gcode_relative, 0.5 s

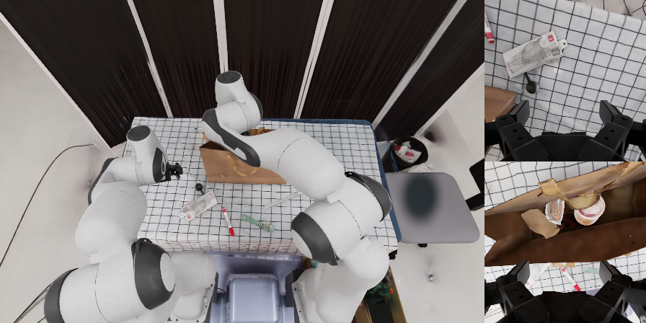R 477 100 339, -2 1 -100, -20 -98 0, 85. L 361 369 234, 2 1 -100, -23 97 0, 85. Camera -95 27 1182, 50 3 -86, 4 -100 -1

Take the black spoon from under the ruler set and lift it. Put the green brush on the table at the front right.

T1 G91 G1 X-43.9 Y-12.6 Z-0.8 A0.1 B-0.2 C-13.0 S84.9
T2 G91 G1 X28.4 Y-38.8 Z-52.1 A0.3 B-0.7 C-1.2 S84.8
